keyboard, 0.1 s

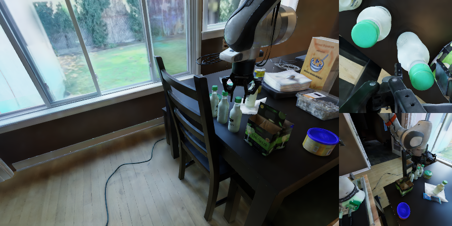R 251 338 591, 0 100 0, 92 0 -40, 44. Camera 494, -4 54 84, 100 8 0

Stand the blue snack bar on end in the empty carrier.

> d7 r10 w3
